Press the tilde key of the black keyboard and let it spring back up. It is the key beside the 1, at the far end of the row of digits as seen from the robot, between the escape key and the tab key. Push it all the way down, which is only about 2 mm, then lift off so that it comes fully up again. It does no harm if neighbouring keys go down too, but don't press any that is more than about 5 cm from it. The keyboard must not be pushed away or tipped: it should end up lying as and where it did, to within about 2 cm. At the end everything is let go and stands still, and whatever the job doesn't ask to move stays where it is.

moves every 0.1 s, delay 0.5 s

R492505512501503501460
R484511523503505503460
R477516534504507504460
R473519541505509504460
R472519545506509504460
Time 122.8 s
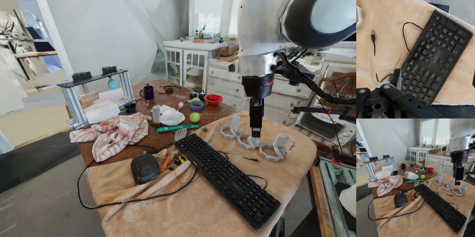C532 R560570342517598489457498410087e653462310

R478513535505507502460
R477513535505507502460
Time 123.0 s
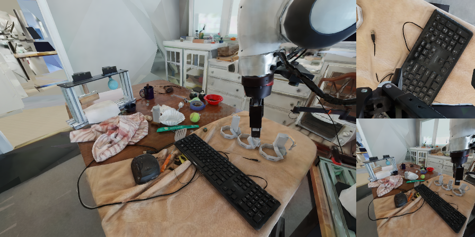C532 R558571343516598490456498410075e652462311

R475513537506508503466
R472515542506509504476
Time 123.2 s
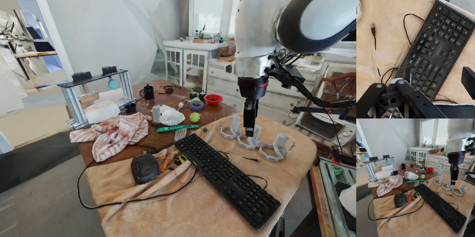C532 R555574348513599491452498412055e649462312

R478512534505506503485
R478514535505507502495
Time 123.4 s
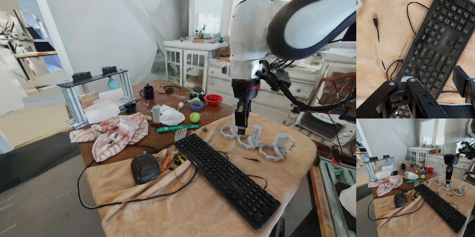C532 R552577353510599492449498414035e646462315

R476515537506507503500
R472517541506508504500
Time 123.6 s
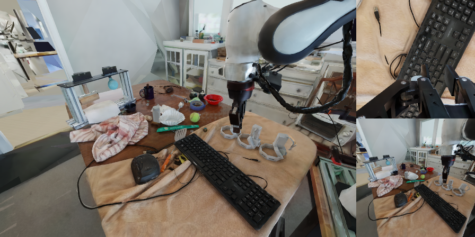C532 R549579357508599493446499416015e643463317

R478513533505506503500
R478515535505507502500
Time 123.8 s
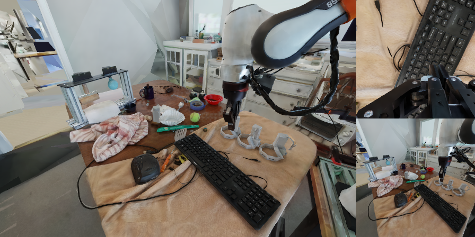C532 R546581362506600495443499418001e639463319

R476517537506508503500
R473519542506509504500
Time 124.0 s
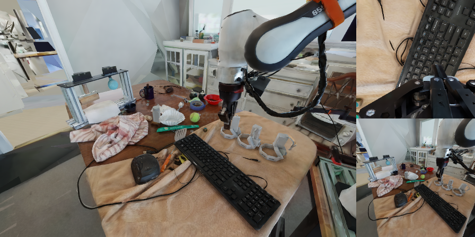C532 R543583366504600497440500420001e636464321

R478515533505507503500
R478517535505507502500
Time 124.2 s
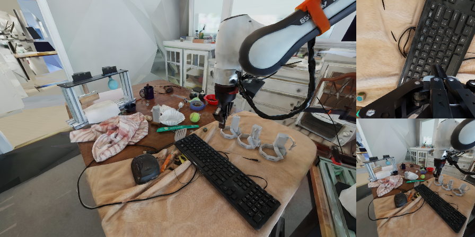C532 R540586371501600498438500422001e633465323

R476518536506507503500
R473520541507508504500
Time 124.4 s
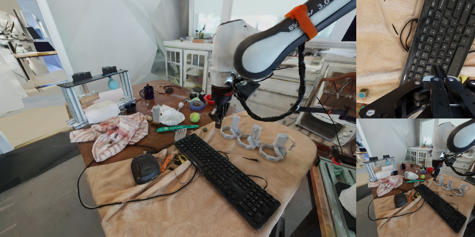C532 R538588374500600500435500424001e630466326

R479516533505506503500
R478519534505507503500
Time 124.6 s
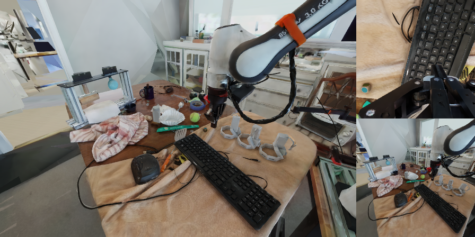C532 R535591379498600502432500427001e627467328

R476520536505507503500
R475522538506508504500
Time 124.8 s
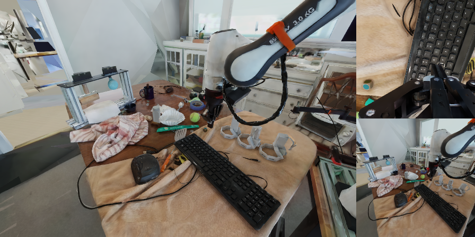C532 R532593383496600504430500429001e624469330

R479518532505506503500
R481518529505506502500
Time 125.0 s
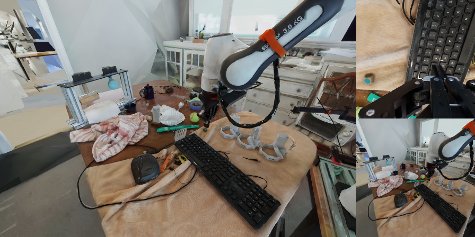C532 R529596387494600506427500431001e621471333

R482515526505505502500
R483513524505505502500
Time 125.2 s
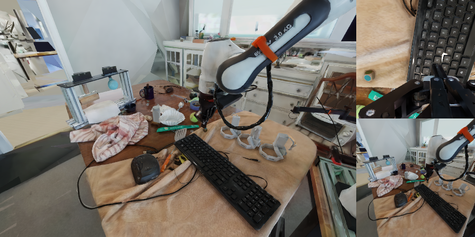C532 R527599391493599508425500434001e618473335

R485511522504504502500
R487509519504504502500
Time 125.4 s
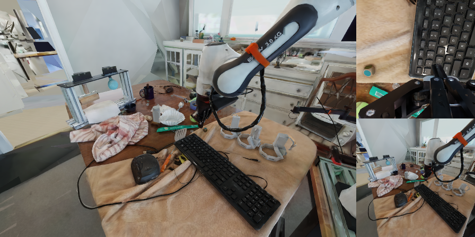C532 R524602395491599510423499436001e615475337

R488507517504503501500
R490506515504503501500
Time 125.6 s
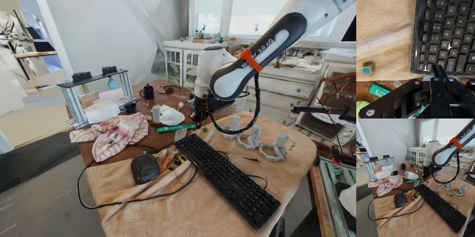C532 R522605398491599511421500438001e612477339

R490505514504502501500
R490505514504502501500
